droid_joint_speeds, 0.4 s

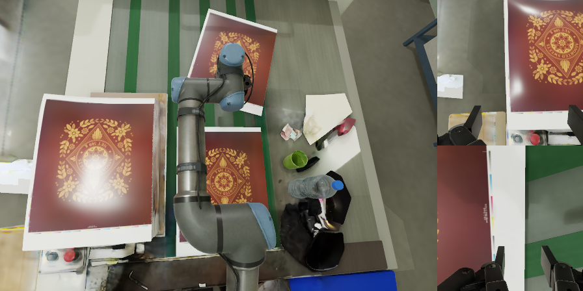R joints -90 -155 -27 -83 89 105, 896 -347 72, 6 -3 -100, -96 27 -7, 39. L joints -45 -52 -110 -85 70 41, 373 266 440, 51 1 -86, -1 -100 -2, 88. Camera 451 -201 923, 25 -15 -96, -5 -99 14

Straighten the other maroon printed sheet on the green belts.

[0.00, -0.15, 0.09, -0.02, 0.02, -0.01, 0.56, 0.00, 0.00, 0.00, 0.00, 0.00, 0.00, 0.00]
